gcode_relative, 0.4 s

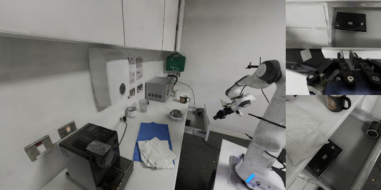R 267 -368 9, 60 17 -78, 28 -96 1, 22. Camera 228 782 606, 60 -71 -36, -76 -65 0

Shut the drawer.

G91 G1 X-4.7 Y-18.3 Z-44.1 A1.2 B-1.0 C-1.1 S22.1
